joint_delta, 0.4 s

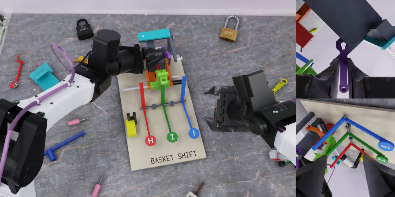R joints 20 78 55 -37 0 110, 317 -152 151, 48 18 -86, -88 5 -48, 60. L joints -25 115 77 9 22 -115, 469 -19 176, 57 -69 -45, 70 11 71, 11. Camera 5 6 868, 42 1 -91, 0 -100 -1

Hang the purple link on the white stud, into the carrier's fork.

R500499500500500500499 L506549540521520496489
